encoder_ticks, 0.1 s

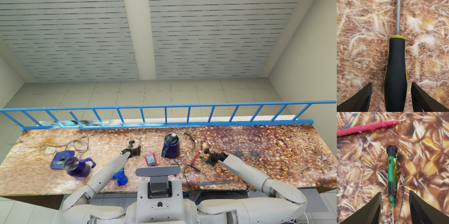R joints -27 -85 63 111 -56 -33 13, 437 -388 60, 31 29 -91, 69 -72 1, 34. L joints 20 53 -44 -103 101 34 -40, 563 232 34, 47 -24 -85, 1 -96 28, 49. Camera -55 -36 1352, 63 -2 -78, -5 -100 -2
1737,1077,2765,3315,1411,1675,2197,34,2273,2649,1544,877,3199,2430,1597,49

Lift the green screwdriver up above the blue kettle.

1744,1091,2774,3303,1417,1685,2195,34,2282,2668,1563,853,3222,2443,1581,50
